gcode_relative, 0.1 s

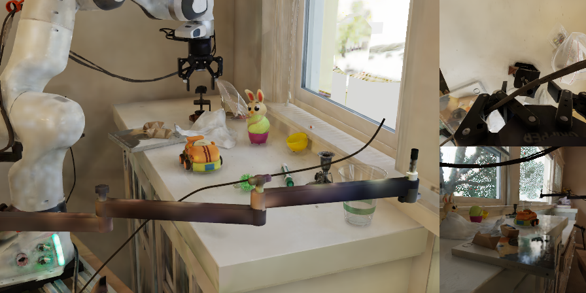R 622 274 111, 0 0 -100, 91 -42 0, 76. Camera -326 -1121 515, 56 76 -33, 81 -59 0

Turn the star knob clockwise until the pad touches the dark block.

G91 G1 X0.0 Y0.0 Z0.0 A0.0 B0.1 C11.0 S76.0
